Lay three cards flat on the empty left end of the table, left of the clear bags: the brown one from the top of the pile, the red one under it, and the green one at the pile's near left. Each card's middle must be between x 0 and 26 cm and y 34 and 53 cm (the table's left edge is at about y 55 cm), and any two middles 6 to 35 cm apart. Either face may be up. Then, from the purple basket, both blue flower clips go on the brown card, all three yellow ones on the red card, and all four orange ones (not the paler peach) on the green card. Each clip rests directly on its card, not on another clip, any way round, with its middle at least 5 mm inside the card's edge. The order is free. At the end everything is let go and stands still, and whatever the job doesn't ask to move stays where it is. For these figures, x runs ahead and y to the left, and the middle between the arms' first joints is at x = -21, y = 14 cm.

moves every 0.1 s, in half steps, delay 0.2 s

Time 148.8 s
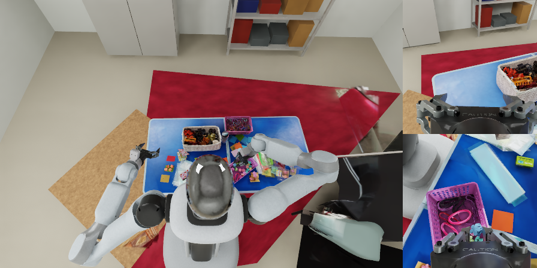C563 R557837364465593488460496591024e636715321 L431800387524559577595500470101e390750241

R424500488501500504490
R424500490
R426500490
R424500490499500504490
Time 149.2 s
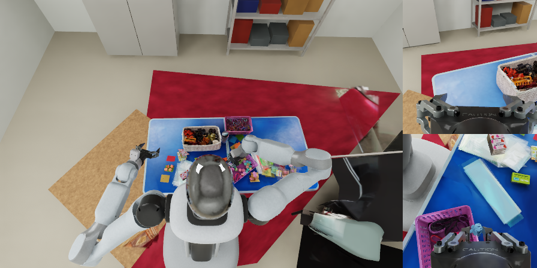C563 R543837362464593489461496592024e633720327 L431800387524559577595500470101e390750241

R426502490
R428504491
R426502490500500502490e471538526
R426504490501502504490e471542522
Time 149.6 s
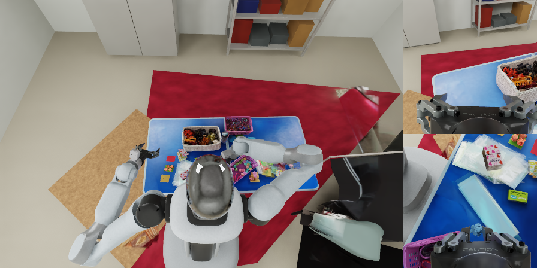C563 R529838360463592488461496592024e627724333 L431800387524559577595500470101e390750241

R426506488
R426504490
R426504492498500502490
R429506493
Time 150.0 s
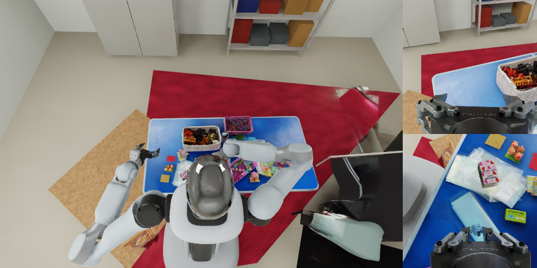C563 R513840357462592489462496592024e619732340 L431800387524559577595500470101e390750241

R429506493498502502490
R429506493
R429506493501502504490
R429506493
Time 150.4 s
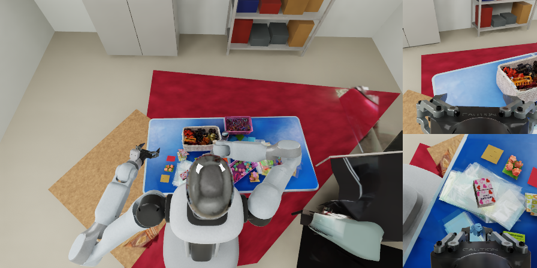C563 R499841355461591488463496593024e609737346 L431800387524559577595500470101e390750241

R428508491
R427506494
R429506493498502502490
R429506493
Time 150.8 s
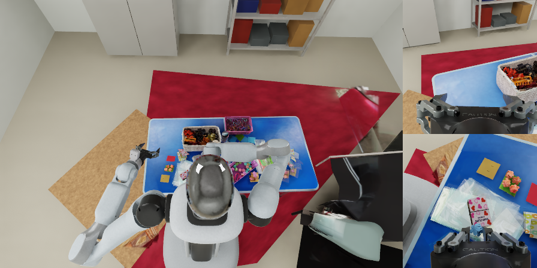C563 R486843353460591489463495593024e600742350 L431800387524559577595500470101e390750241

R429508493
R427506494499502504490
R429506495e442510516
R431506495e440506518
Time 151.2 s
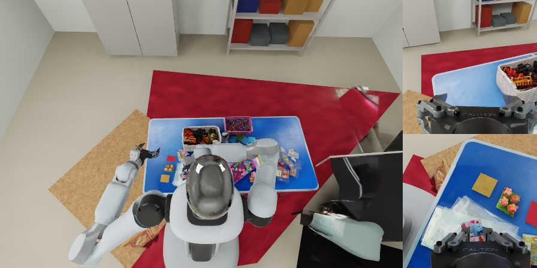C563 R472844351458590488464495593024e588747353 L431800387524559577595500470101e390750241

R433506495500502502490
R433506495
R430508493
R453502498e457496510
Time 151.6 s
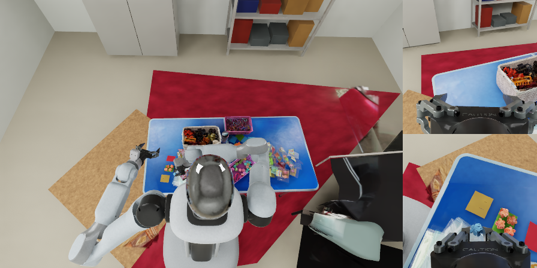C563 R456846349457590488465496593024e576750355 L431800387524559577595500470101e390750241

R464502499e465492509
R462506503502502500490
R455502498
R473502497
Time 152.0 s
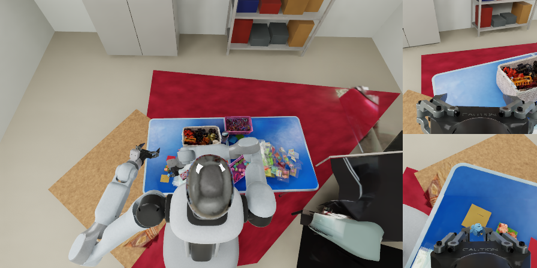C563 R449847349457589489465495594024e569751356 L431800387524559577595500470101e390750241

R480506501
R480512499e478492505
R481512496498502502490e479488507
R488510504
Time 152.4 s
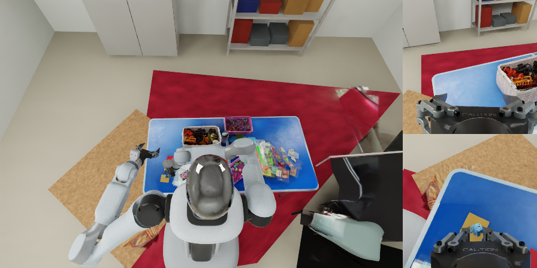C563 R443849347456589488466496594024e563752356 L431800387524559577595500470101e390750241

R491508505
R486506500
R488506500
R490508497
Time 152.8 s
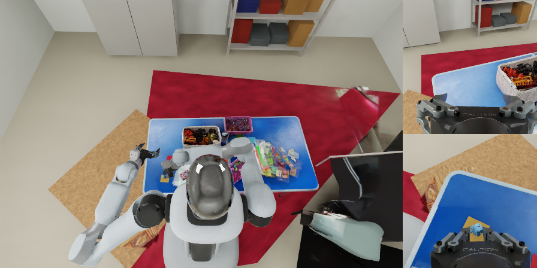C563 R442850348456589489466495594024e560751356 L431800387524559577595500470101e390750241

R490506499e490502497
R492504499e492502499
R494500501
R496500499
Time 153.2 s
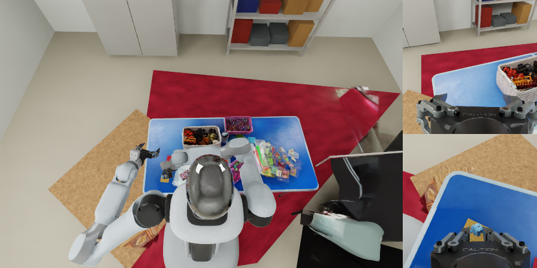C563 R441852347456589489466495594024e559752356 L431800387524559577595500470101e390750241

R496498499
R496498501
R494498501
R496498501
hold
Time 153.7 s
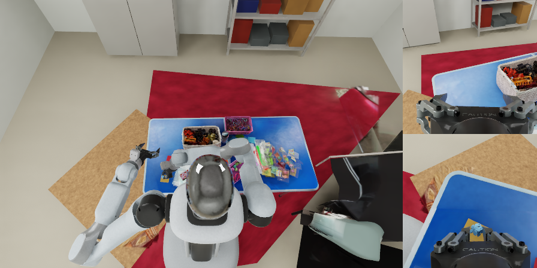C563 R441852347456589489466495594024e559752355 L431800387524559577595500470101e390750241

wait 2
R500504500
R500508500
R500512502
R498508500
R498508500
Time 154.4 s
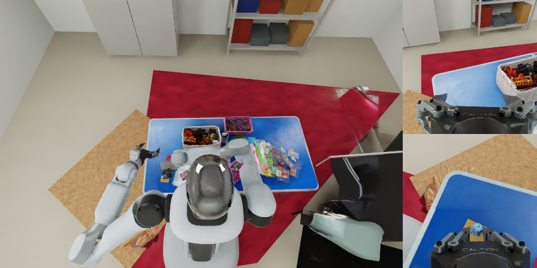C563 R441853348456589489467495594024e559754355 L431800387524559577595500470101e390750241

R498510500
R498510500
R498508498
R498508500
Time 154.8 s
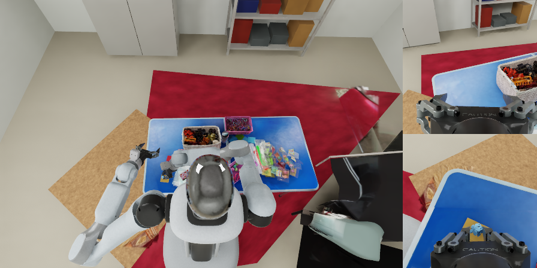C563 R440855348456589489467495594024e559756353 L431800387524559577595500470101e390750241

R498510500
R498508500
R500508498
R498508500
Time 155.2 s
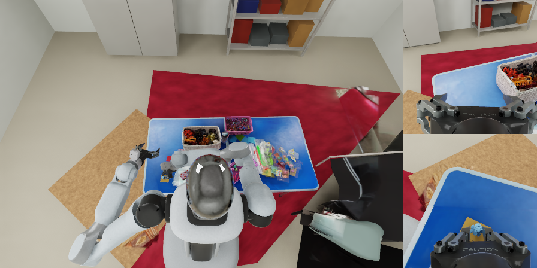C563 R440857347456589489467496594024e559758352 L431800387524559577595500470101e390750241

R500508500
R500508500
R500510502
R500500500
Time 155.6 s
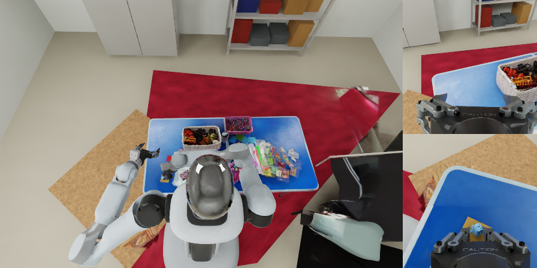C563 R440858347455589488466495594024e559760351 L431800387524559577595500470101e390750241

R500500500
hold
hold
hold
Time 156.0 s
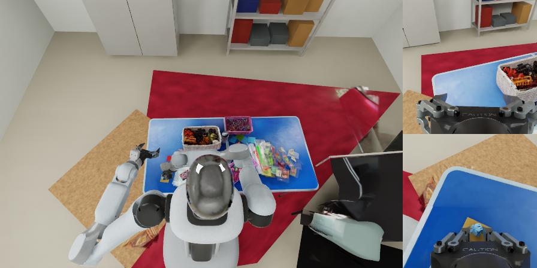C563 R440858347456589489467495594024e559760350 L431800387524559577595500470101e390750241

R500502500500500500514
hold
hold
R500500502500500500494
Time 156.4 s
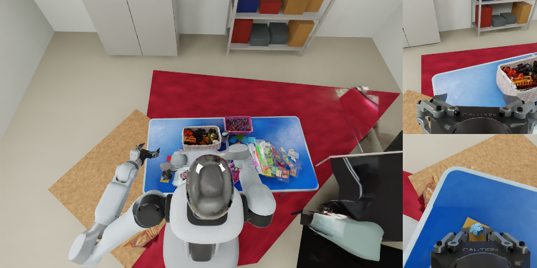C563 R440858347456589488467495594033e559760350 L431800387524559577595500470101e390750241

R500500500500500500491
R500498500500500500493
hold
hold
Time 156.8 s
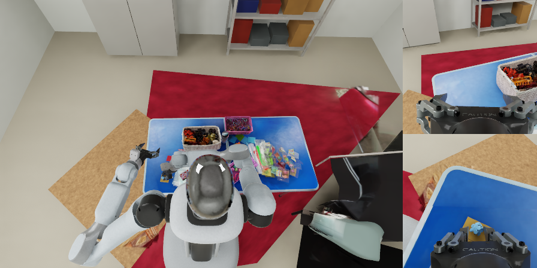C563 R440858347456589488467496594028e559761350 L431800387524559577595500470101e390750241

hold
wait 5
R521462507
R544424512
R561416520500516502500
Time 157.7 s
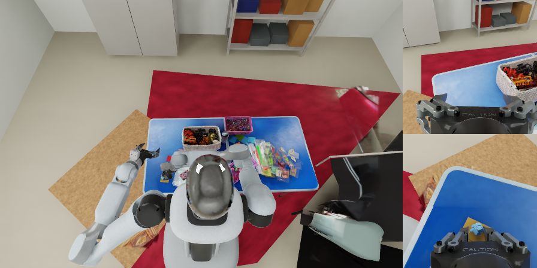C563 R442856347456589488466496594028e562757352 L431800387524559577595500470101e390750241

R568428513498532500500
R578446512501530496500e554384543
R575454514503528496500
R570466509500528498500
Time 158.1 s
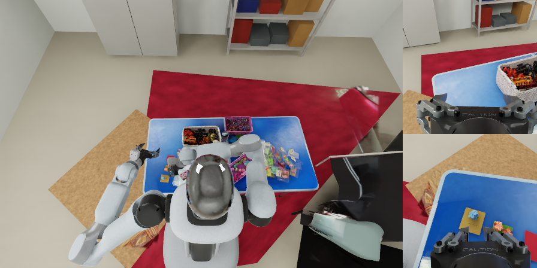C563 R455840352454589496486497599028e574743358 L431800387524559577595500470101e390750241

R567472505498528498500e558460498
R570480507498528498500e556466493
R568482511500526498500
R570492511498526498500
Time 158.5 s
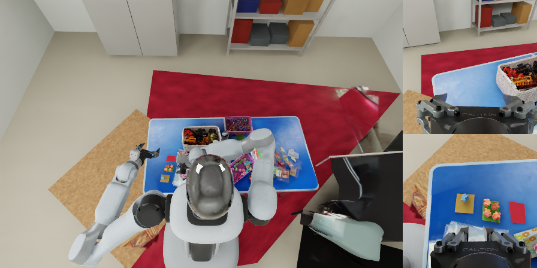C563 R470834355456590507510498599028e588733358 L431800387524559577595500470101e390750241

R566494507498524498500
R568500507498524498500e548476483
R568502507498524498500e545468486
R573504515500526498500
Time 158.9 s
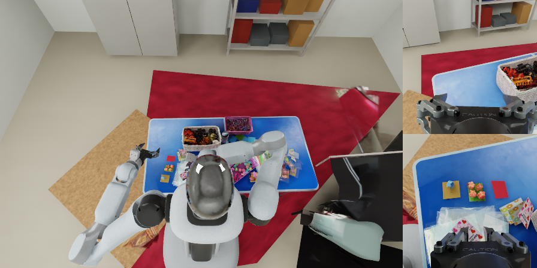C563 R484833358459590513528499596028e600730354 L431800387524559577595500470101e390750241

R570506513498528498500
R570508507496526499500e542478478
R568506509498526498500e536468481
R575504514499526496500
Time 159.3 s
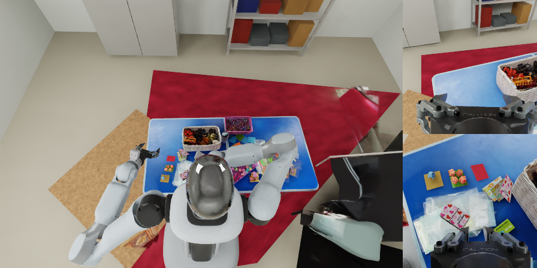C563 R496834361462591519545500590028e609727350 L431800387524559577595500470101e390750241

R572506511498526498500
R570506511498528498500
R570508509498526498500e537480473
R570508509498524498500e535478471
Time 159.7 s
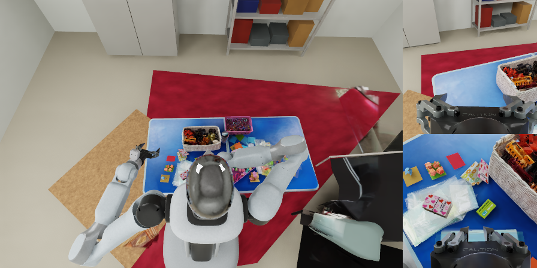C563 R511834365468591526561499579028e617723344 L431800387524559577595500470101e390750241

R575506514500526498500
R572504513498528498500
R572506509496526499500
R570506511498526498500
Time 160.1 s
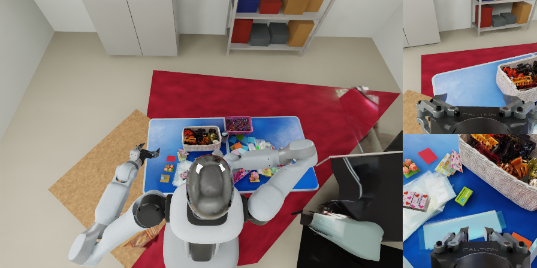C563 R527835368475592530576500565028e626720336 L431800387524559577595500470101e390750241

R572506513498528498500
R570506509498528498500
R572506511498528498500
R570504511498528498500
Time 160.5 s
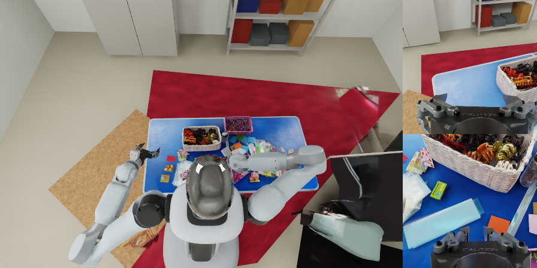C563 R542836371482593533587499548028e632719328 L431800387524559577595500470101e390750241

R572504513500528498500
R573504515500530498500e524506454
R575504514497532496500e522508457
R573504515498530498500
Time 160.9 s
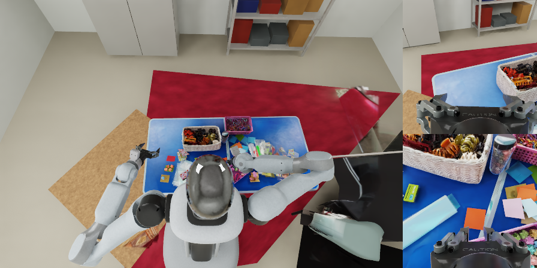C563 R554836373489593535595499532028e637718321 L431800387524559577595500470101e390750241

R571502517498528498500
R575502514498528498500
R573500519500528498500
R575508520500532498500
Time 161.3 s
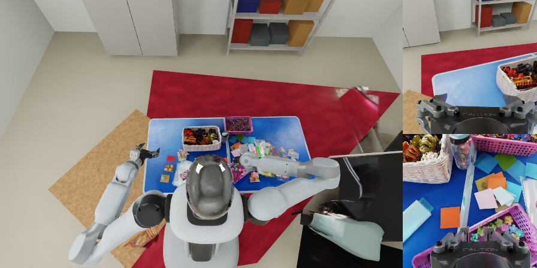C563 R568836376497594535599498513028e640718314 L431800387524559577595500470101e390750241

R572512523500532498500e506512481
R555528521499520496500e501520492
R537540517500510498500
R524540515
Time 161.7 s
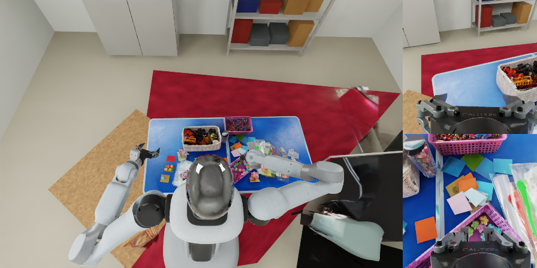C563 R582840381505594534600497493028e641719310 L431800387524559577595500470101e390750241

R517522510
R509520507
R505524505
R506526503
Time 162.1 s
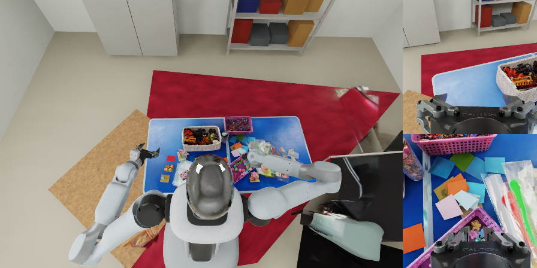C563 R584844383505594535600497492028e641721311 L431800387524559577595500470101e390750241

R506522501
R504518501
R504514501
R504514501
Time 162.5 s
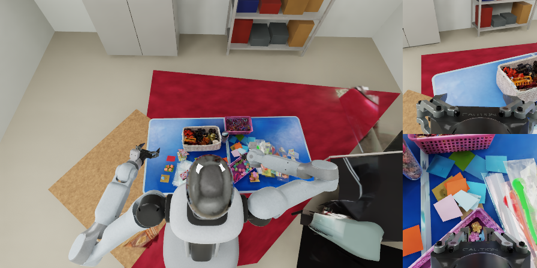C563 R585848384505594534600497492028e640723313 L431800387524559577595500470101e390750241

R504516501
R504516501
R506512499
R504506499
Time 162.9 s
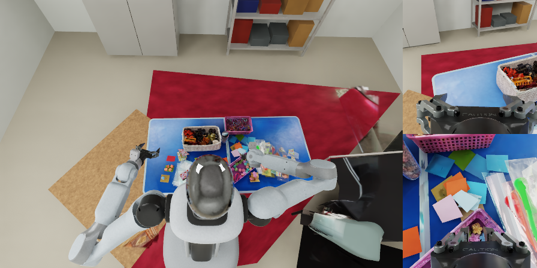C563 R585850385505594534600497492028e639724314 L431800387524559577595500470101e390750241

R504504497
R504504497
R504504497
R504504497
R502504498
hold
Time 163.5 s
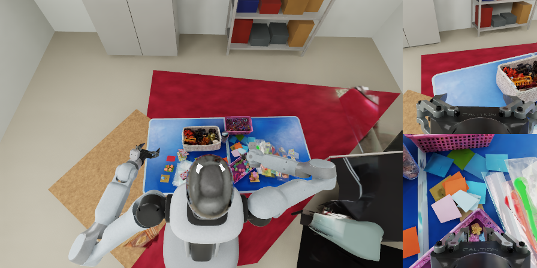C563 R585850385506594534600497492028e639724315 L431800387524559577595500470101e390750241

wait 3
R500504500
R500508500
R500512500
R500508500
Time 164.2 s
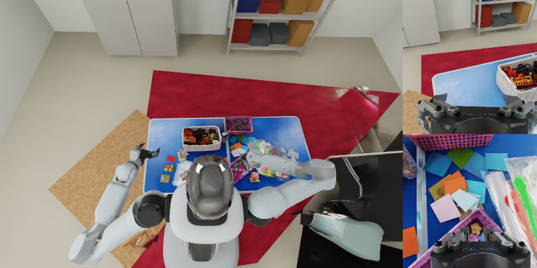C563 R585851385506594534600497492028e639724315 L431800387524559577595500470101e390750241

R502508500
R500510500
R500512500
R500506500
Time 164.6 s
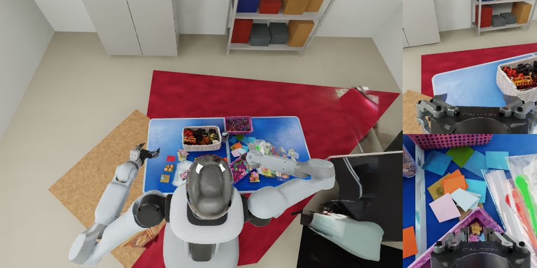C563 R585854385506594534600497492028e638725316 L431800387524559577595500470101e390750241

R502506500
R500510500
R500510500
R500510500
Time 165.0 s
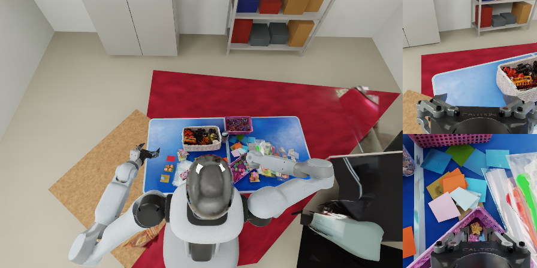C563 R585855385506594534600497492028e638726316 L431800387524559577595500470101e390750241

R500510500
R500510498
R500508500
R500506500
